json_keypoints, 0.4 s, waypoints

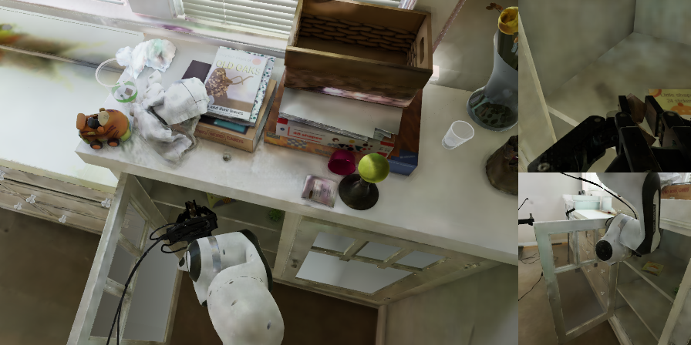R 728 49 113, 87 35 -34, 36 -93 -2, 22. Camera 332 -178 1112, 46 1 -89, 3 -100 0
{"arm": {"points": [623.6, 7.2, 154.6, 720.8, 68.2, 113.8, 736.0, 29.3, 113.1]}}

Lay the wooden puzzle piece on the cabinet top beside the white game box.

{"arm": {"points": [530.9, -45.8, 309.1, 631.4, 7.7, 269.8, 639.4, -10.7, 270.2]}}
